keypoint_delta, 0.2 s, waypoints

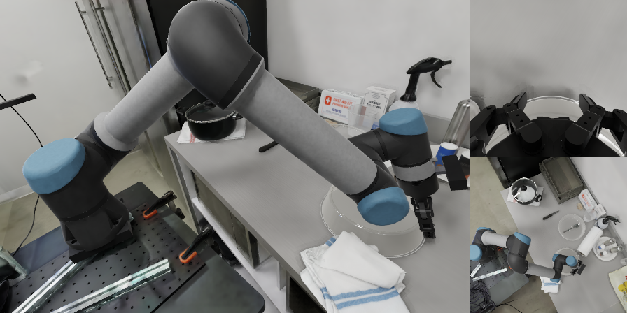R 419 512 387, 36 92 -18, -46 0 -89, 85. Camera 545, -7 56 83, 99 12 0

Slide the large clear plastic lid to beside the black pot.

R477496511500499495501501504
